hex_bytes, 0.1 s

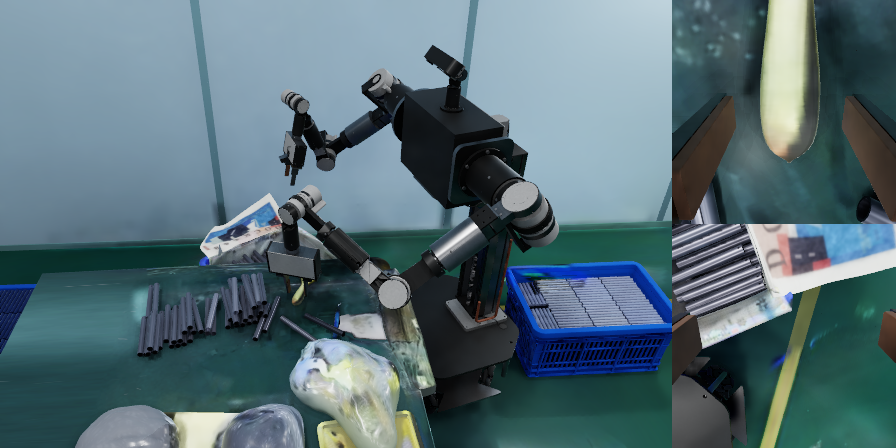R -179 1149 1998, -19 98 -10, -33 4 94, 74. L -112 1127 1306, 4 99 14, 96 0 -27, 46. Camera 1674, 0 56 83, 100 0 0

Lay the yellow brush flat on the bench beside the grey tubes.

8008008008008008000007F580084D8008008005F3
